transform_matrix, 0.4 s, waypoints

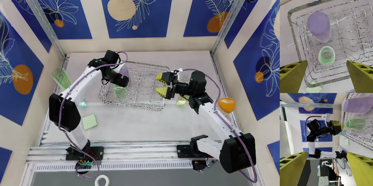R 259 -92 289, 28 96 -7, -1 -7 -100, 93. L 371 123 179, 37 -18 -91, -44 -90 0, 92. Camera -191 -7 950, 52 0 -85, -2 -100 -1
right matrix: 0.960 -0.014 0.280 0.259 -0.280 -0.070 0.957 -0.092 0.006 -0.997 -0.072 0.289; gripper: 0.093
left matrix: 0.820 -0.436 0.371 0.371 -0.395 -0.900 -0.184 0.123 0.414 0.004 -0.910 0.179; gripper: 0.092

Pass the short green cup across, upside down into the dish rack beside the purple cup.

left matrix: 0.814 -0.439 0.381 0.370 -0.396 -0.899 -0.189 0.124 0.425 0.003 -0.905 0.184; gripper: 0.093
